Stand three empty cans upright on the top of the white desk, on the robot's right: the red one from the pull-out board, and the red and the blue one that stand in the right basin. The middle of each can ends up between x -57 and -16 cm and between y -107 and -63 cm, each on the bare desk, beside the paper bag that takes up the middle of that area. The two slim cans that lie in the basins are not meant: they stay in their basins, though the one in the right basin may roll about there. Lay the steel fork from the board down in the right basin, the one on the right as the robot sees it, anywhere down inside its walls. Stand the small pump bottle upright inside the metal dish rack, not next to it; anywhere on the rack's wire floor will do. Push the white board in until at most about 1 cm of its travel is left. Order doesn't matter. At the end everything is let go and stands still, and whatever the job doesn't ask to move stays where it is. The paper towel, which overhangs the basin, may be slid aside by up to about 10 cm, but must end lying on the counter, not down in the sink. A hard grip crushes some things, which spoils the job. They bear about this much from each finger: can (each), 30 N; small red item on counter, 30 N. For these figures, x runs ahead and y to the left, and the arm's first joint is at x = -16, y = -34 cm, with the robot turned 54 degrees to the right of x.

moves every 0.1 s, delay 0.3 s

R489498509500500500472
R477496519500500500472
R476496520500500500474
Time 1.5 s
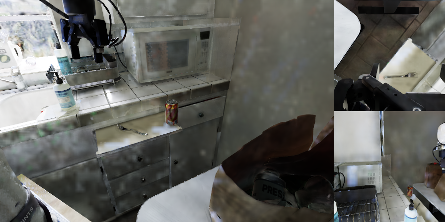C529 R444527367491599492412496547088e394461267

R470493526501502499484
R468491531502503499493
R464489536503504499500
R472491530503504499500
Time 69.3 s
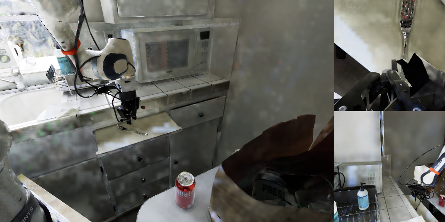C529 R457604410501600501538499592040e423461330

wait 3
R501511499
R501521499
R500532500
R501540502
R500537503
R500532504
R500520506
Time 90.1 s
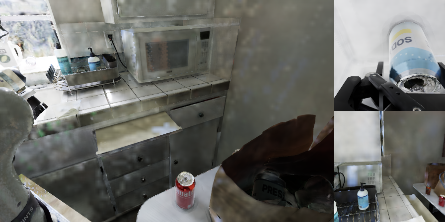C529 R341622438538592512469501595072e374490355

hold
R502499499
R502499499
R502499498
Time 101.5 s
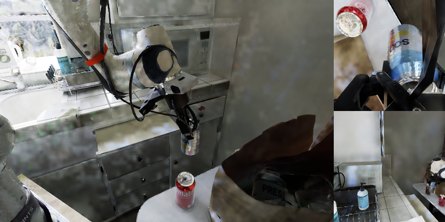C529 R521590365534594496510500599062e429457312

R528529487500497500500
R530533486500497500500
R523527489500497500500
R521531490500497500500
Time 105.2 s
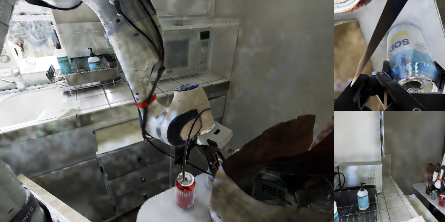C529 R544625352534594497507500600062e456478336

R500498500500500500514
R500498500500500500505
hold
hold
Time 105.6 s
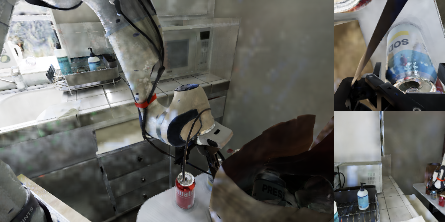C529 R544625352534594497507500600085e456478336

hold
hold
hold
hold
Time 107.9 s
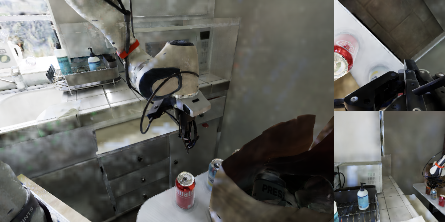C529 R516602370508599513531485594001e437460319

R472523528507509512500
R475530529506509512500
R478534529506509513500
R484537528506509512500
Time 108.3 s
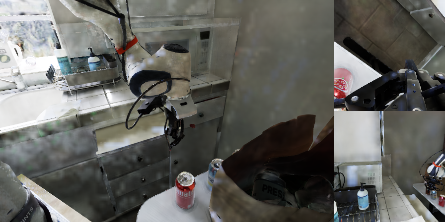C529 R505604379499598521540481589000e436461320

R491536527506508511500
R497533525505507509500
R501529522504506508500
R504523519503505506500
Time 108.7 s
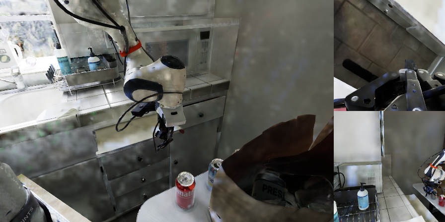C529 R495611386490595529550480584000e439463324

R504520517502504505500
R504518516502503504500
R504517515502502503500
R504517514501502502500
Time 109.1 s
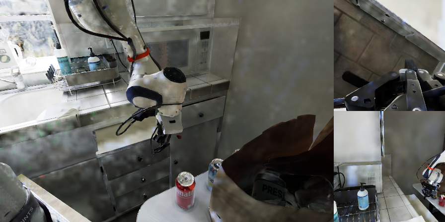C529 R493618390485593532555480581000e444467328

R505517513501502502500
R506517513501503502500
R506517512501503502500
R507515510
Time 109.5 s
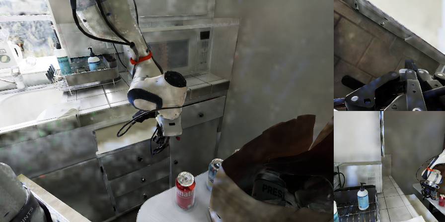C529 R491620392484593534556480581000e446468330

R508513509
R509511508
R509510508
R508509508
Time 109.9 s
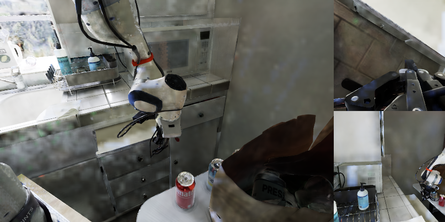C529 R491622393483592534557481580000e447470331

R508509507
R507509506
R505507504
R503505502
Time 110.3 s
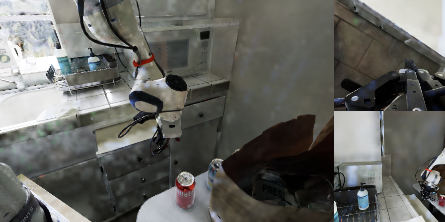C529 R491623394483592535557481580000e448471332

R501501501
hold
R499497500
R499497500
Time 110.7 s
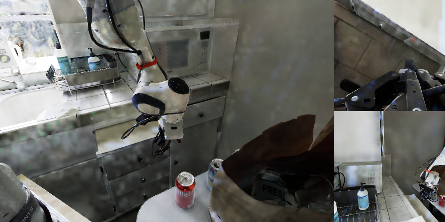C529 R493625395483592535558481579000e451473333

R499497499
R499497499
R499497499
R499497499
R499497499
R499497499
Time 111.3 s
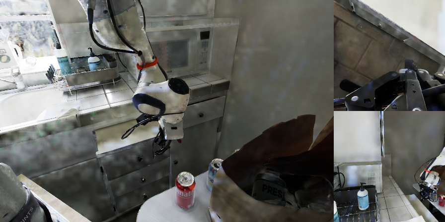C529 R493626395483592535558481579000e451473333

R499498499
R498498499
R498499498
R497500498
R497500498
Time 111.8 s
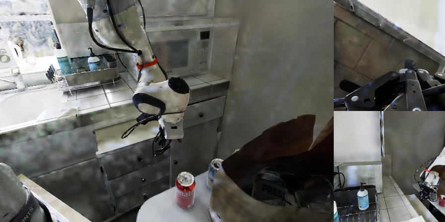C529 R493625396483592535559481579000e451473333

R497500498
R498500499
hold
hold
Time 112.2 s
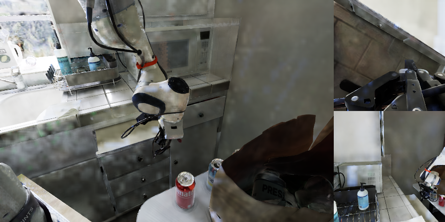C529 R493625395483592535559481579000e451473333

hold
R496500507
R493500513
R490500520
R490500524
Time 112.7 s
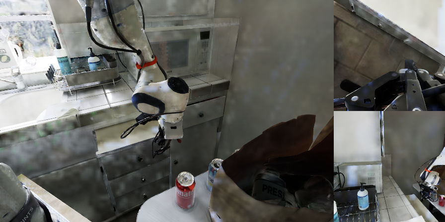C529 R493625395483592535558481579000e450472333

R490500530
R491500533
R490501538
R488501542
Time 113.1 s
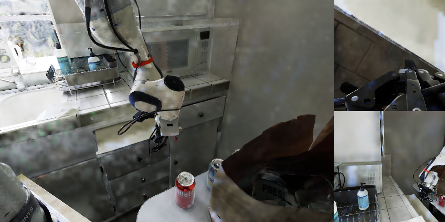C529 R489624399482592535558481579000e449472334

R487503545
R487505547
R488507547
R488508547
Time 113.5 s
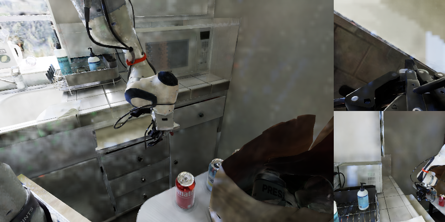C529 R485623407483592535559481579000e446472337

R489508546
R489509546
R489509545
R490509542
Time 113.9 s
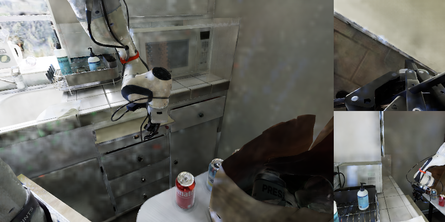C529 R480622417483592535559481579000e444474341

R493509536
R495509532
R497510528
R499510525
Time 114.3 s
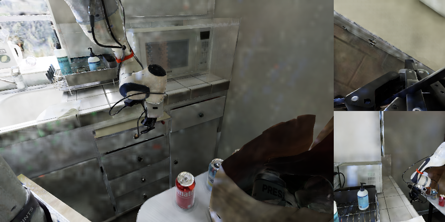C529 R475622426483592535559481579000e442476344

R500510522
R502510518
R502510517
R502510517
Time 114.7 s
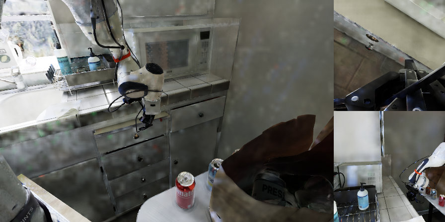C529 R473621431483592535559481579000e441477347

R502510518
R501510520
R502510518
R503510515
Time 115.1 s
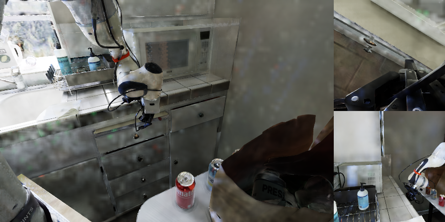C529 R471621434483592535559481579000e441477348

R504510513
R505510511
R505510511
R505510511
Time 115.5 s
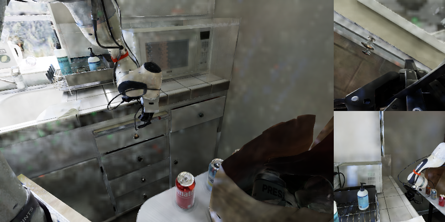C529 R471621436483592535559481579000e441478349

R505510510
R504508507
R502505504
R501501502
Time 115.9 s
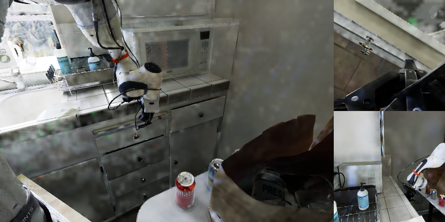C529 R471622437483592535558481579000e441479350

R499498501
R499497500
R498496500
R498496500
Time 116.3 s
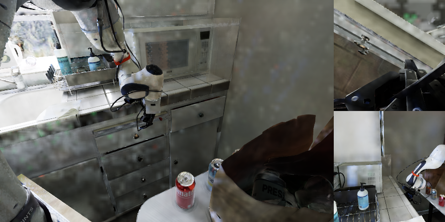C529 R472625438483592535558481579000e442481351

R498496500
R498496500
R498496500
R498496500
R498496500
R503486490
R507477481
R513461469500500500540
R516449456500500500540
R517443446499499501540
R516441440498499502540
R514442439497500502540
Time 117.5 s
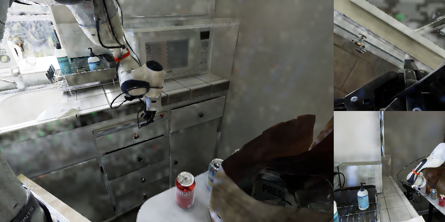C529 R474620439484592536558479579002e441479349

R512443440497500502540
R509450445497500502540
R507457449498500502540
R503475460498500502533
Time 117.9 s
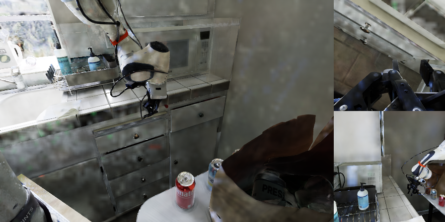C529 R481600428485592537558478579041e435466335

R500491469498500502524
R498503477497500502516
R499510481497500502507
R500511483497500502500
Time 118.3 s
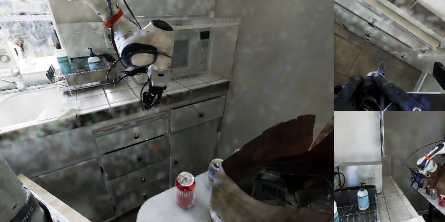C529 R484585419485592537558478578076e430459323

R501509484497500502500
R502507487
R503504491
R502502496
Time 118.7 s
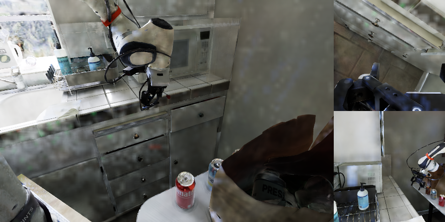C529 R483585417484592536558479579088e429459322

hold
hold
hold
hold
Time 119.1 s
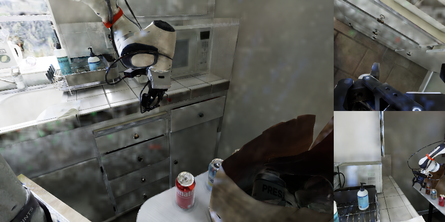C529 R484586414483592535559481579088e429459321

hold
hold
hold
hold
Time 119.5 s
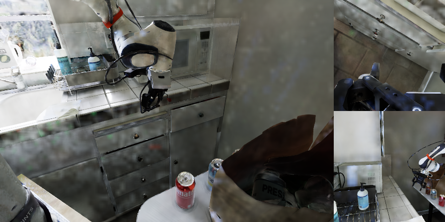C529 R484586414483592534559481579088e429459321

hold
hold
hold
hold
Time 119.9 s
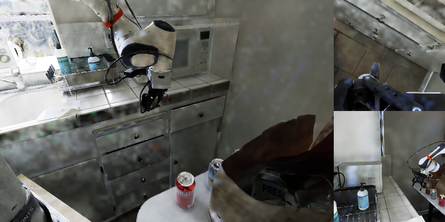C529 R484586414483592534559481579088e429459321

hold
hold
hold
hold
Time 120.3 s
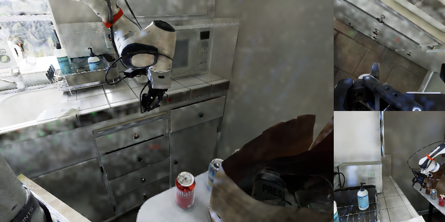C529 R484586414483592534559481579088e429459321

done
